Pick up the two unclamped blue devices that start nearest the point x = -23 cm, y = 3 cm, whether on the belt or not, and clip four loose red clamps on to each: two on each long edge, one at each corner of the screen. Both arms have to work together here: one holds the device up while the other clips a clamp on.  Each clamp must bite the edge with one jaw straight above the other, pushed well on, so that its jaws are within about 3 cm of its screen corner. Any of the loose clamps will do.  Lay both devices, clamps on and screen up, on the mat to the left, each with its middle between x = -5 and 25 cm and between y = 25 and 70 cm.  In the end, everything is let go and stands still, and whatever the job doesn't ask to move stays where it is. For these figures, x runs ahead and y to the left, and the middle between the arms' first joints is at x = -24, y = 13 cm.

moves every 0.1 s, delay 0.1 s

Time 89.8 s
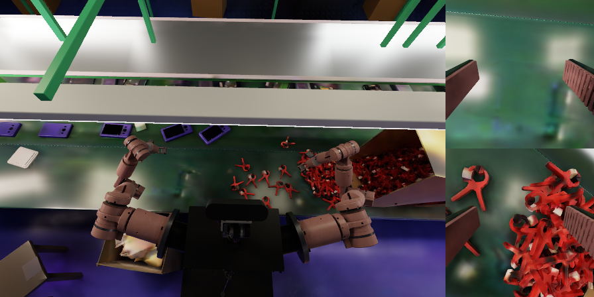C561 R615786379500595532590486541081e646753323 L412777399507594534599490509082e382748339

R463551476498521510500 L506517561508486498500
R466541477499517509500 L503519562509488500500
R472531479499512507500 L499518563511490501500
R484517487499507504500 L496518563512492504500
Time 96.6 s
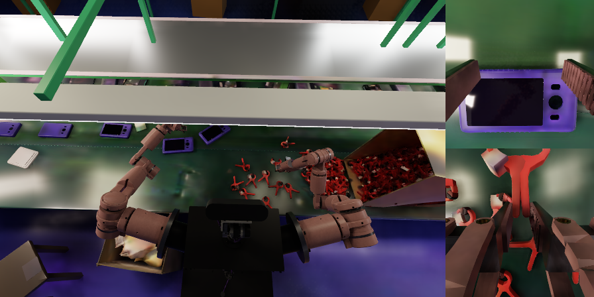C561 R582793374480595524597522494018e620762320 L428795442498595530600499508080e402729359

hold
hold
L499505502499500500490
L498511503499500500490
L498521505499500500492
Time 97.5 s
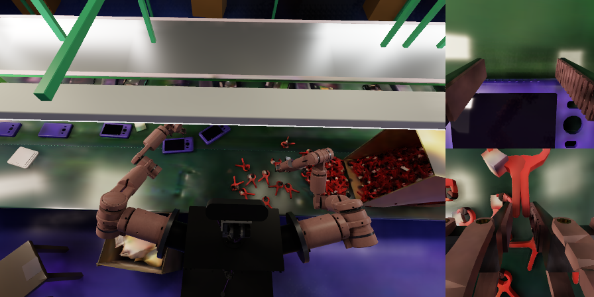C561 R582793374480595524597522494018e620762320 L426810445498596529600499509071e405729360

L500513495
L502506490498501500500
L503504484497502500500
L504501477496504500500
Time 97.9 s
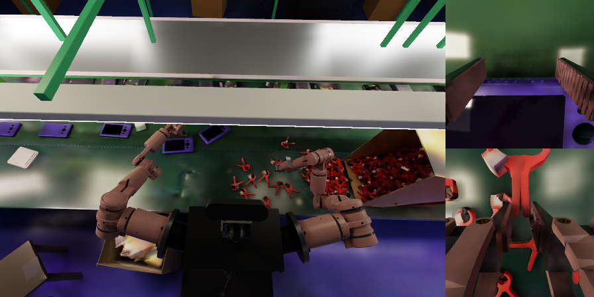C561 R582793374480595524597522494018e620762320 L427812441499596527600500507071e404732358

L504501470495505500500
L503500463497503500500
L503501455498502500500
L501502449
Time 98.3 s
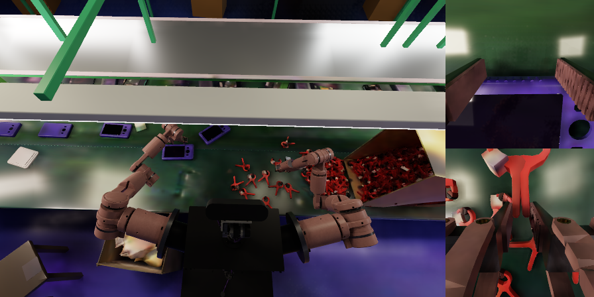C561 R582793374480595524597522494018e620762320 L429812425500598522600499501071e399741351

L500502446499499500500
L500503445499496499500
L501503445500494500500
L502503445500493500500
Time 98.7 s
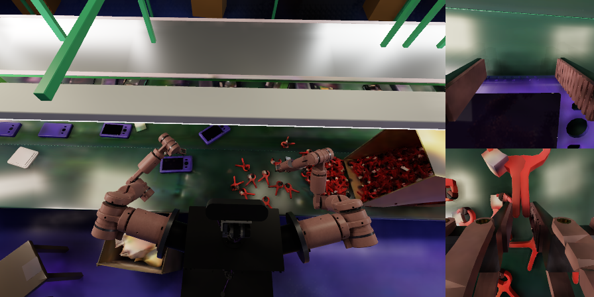C561 R582793374480595524597522494018e620762320 L428812403499598522600500507071e394754337

L503503444499492499500
L504503444496490499500
L506503444494488499500
L508502445492487497500
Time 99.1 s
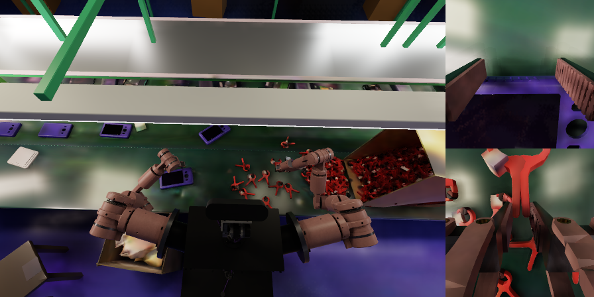C561 R582793374480595524597522494018e620762320 L428812380496598518597500523071e396762324

L510502445489486496500
L513501448488485495500
L515501450488485494500
L515500456489485494500
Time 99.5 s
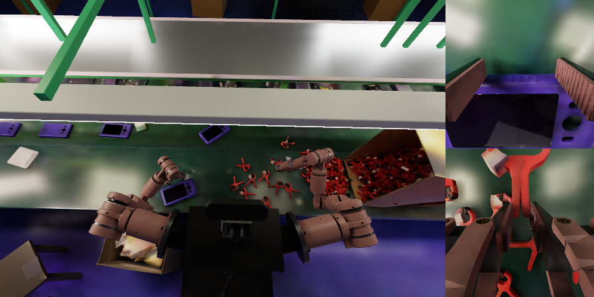C561 R582793374480595524597522494018e620762320 L433813358501600500590499543071e404767315

L516500461491486494500
L515500468493489495500
L514500472495490496500
L513500476496491497500e505503484
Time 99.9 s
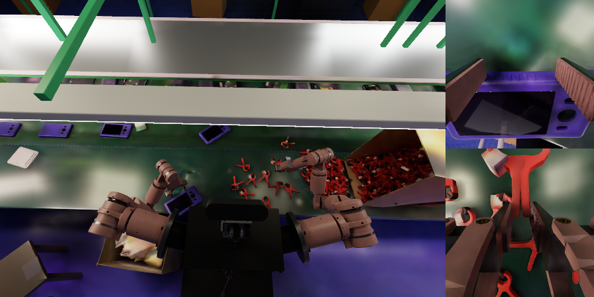C561 R582793374480595524597522494018e620762320 L438812344509599490580499560071e411769307

L512500479497493498500e503503486
L509500484499494499500
L508500486499495499500
L503495492499497499500
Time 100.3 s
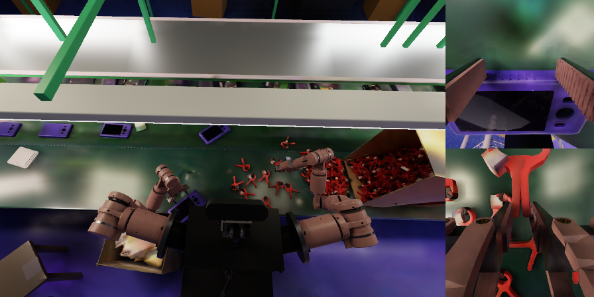C561 R582793374480595524597522494018e620762320 L442812336512599488574499567071e413770302

L499490498
L491483502500503493485
L484478504500508487485
L476479501501515478489
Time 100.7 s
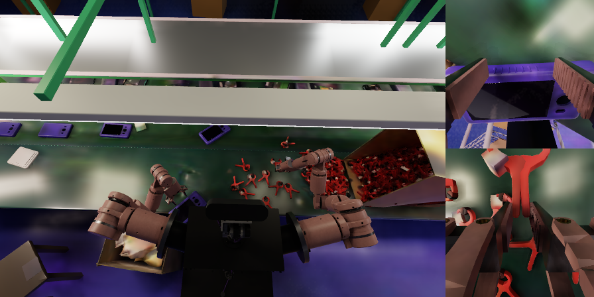C561 R582793374480595524597522494018e620762320 L439806335521597486578492563057e409769301

L472481496501520470500e442496498
L470484489505515470500e432494477
L468485482508513468500e435491459
L471490472513504473500
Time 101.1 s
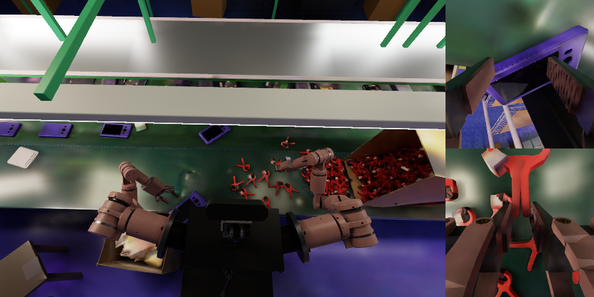C561 R582793374480595524597522494018e620762320 L429798331558579480579451538056e393767293

L476494466516496477500
L479496460516493478500
L480496459516492478500e504478429
L487499462515489479500e513479442
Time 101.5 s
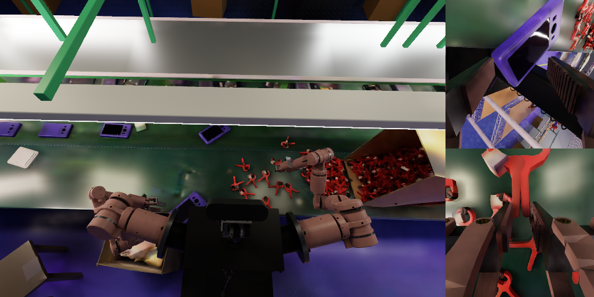C561 R582793374480595524597522494018e620762320 L419795316583555503553418523056e387762266

L493503466514487481500
L508509474513483483500
L520514480512479485500
L525518485511477486500
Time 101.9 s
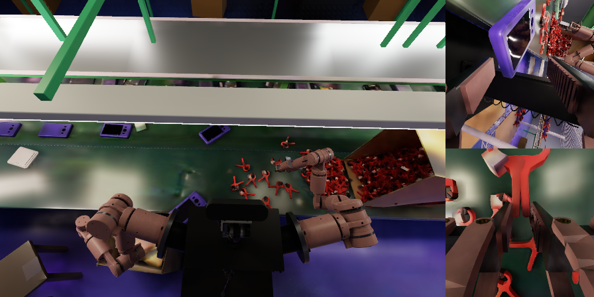C561 R582793374480595524597522494018e620762320 L422799305590528533525404513056e397756250

L526520489511476486500
L522521496510478487500
L518523501508480488500
L510517504506486492500
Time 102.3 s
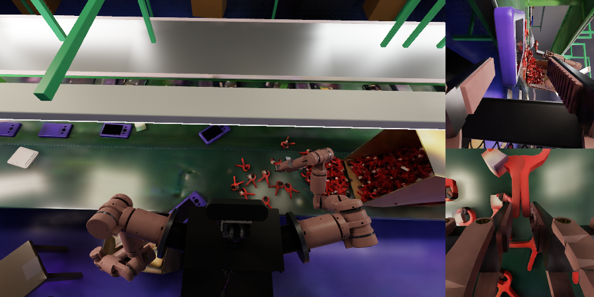C561 R582793374480595524597522494018e620762320 L431809302577505564504400503056e406756249

L505511505504491494500
L502506503502496497500
L501502501
hold
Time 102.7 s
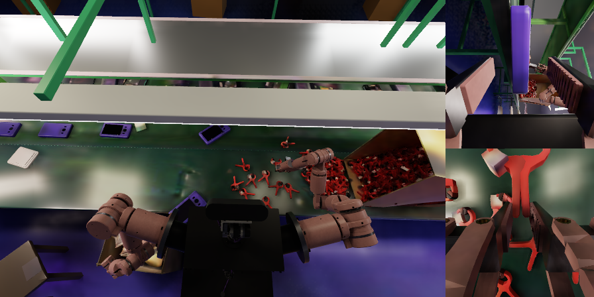C561 R582793374480595524597522494018e619762320 L432811303572499570499400500056e404758252

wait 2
R491496504499503504490 L502500504
R482492507497507508490 L505500507
R465482512493513514490 L510499512500501500494
R452474517490518519490 L514499516500501500494
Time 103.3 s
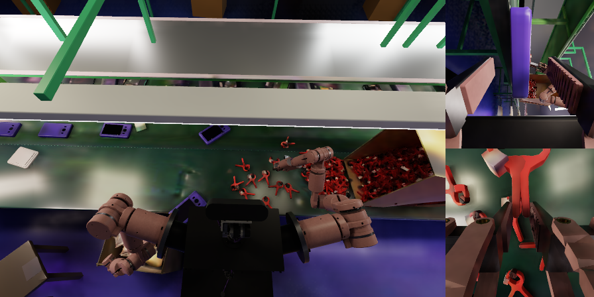C561 R574789377471593521593533482018e612760323 L434811306572499569499400500055e406758253

R445468520489518521490 L512500513500500500460
R443466520487518521490 L509500509500500500460
R442463519485517521490 L505499505500500500460
R443462518484515520490 L502499502500500500479
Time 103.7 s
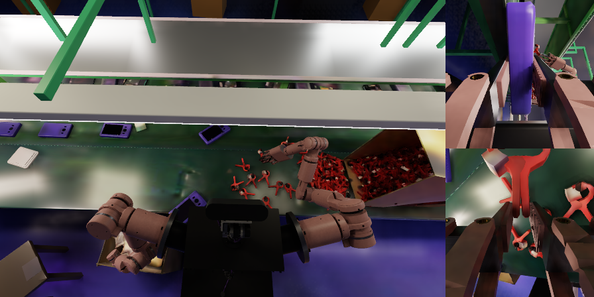C561 R551775386448584515570552450018e595752331 L438811311572499569499400500022e411758253

R443461517483514519490e466470516 L501492500500500500479
R443459515482513518490 L500484500500500500479
R444459512481512516490 L504477508504503502490
R444459510480511516490 L509473517508506504490
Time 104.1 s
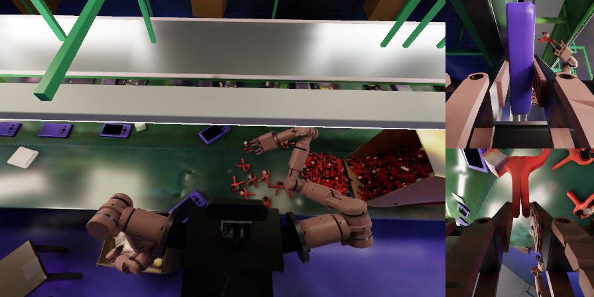C561 R528759393429571507542549424018e580739337 L438806312574499567500400498022e415758254

R443459506478509516490 L518475533515511508490
R442460502477508515490 L525478546521516512490
R441463495475507513490 L529476553526517513490
R440465490473506512490 L529475556528517514490
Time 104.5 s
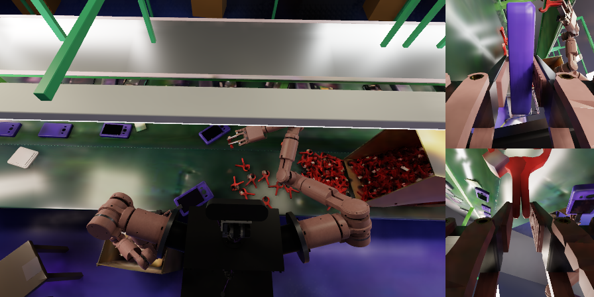C561 R503743395415553496521526406018e570725340 L449795329586494550511406468022e419761262

R441469483472504510490 L529473556530515514490
R441473476472503509490 L530471554531514514490
R446481471474502507490 L530468552532513513490e492510545
R451488468475501505490e490494493 L530465552534512513490e491508548
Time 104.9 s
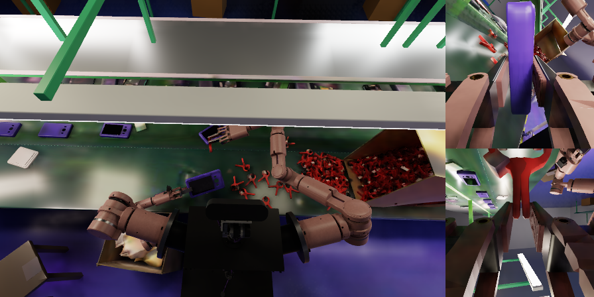C561 R479732387408536483514488402018e563715339 L462783352596494527517433427022e418766280

R466499474482500503490e496503494 L526469543529509511490
R481508481490499501490 L522471537525507508490
R492508490495500500490 L514481522516505505490
R498504496 L507489511508503502490
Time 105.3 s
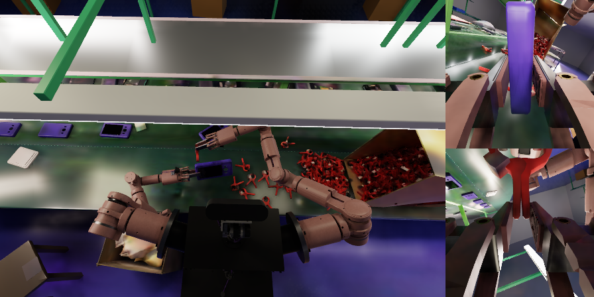C561 R468733379407530476514470406018e560715336 L471772366599498515514466407022e416768295

R500502499 L502496504503501501490
hold
hold
hold
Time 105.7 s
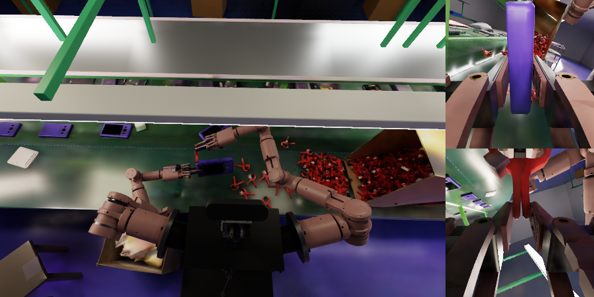C561 R468733379407530477514470406018e560716336 L472772367599499515514468406022e416768298

hold
R501502500501499499490
R502504500501499497490
R503508498500499495490
R504512497501498495490
R503515496501499497490
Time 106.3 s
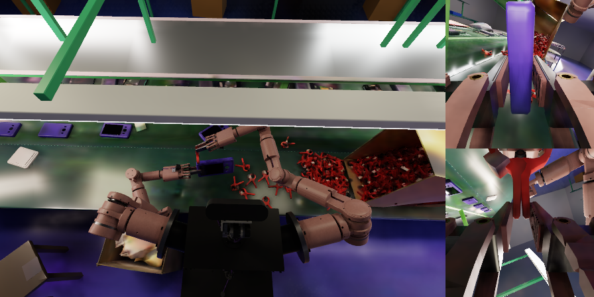C561 R469737378409535476514470406018e561716336 L472772367599499515514468406022e416768298

R502517495e505515497
R501516495e506516498
R502514496
R501507498
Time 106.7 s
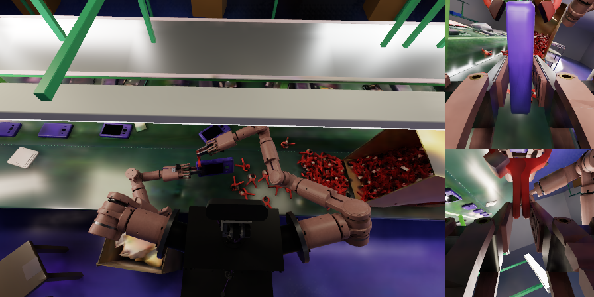C561 R470743376410536475514470406018e562720335 L472772367599499515514468406022e416768298

R500503499
hold
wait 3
R500500500500500499540
R500500500500500499540
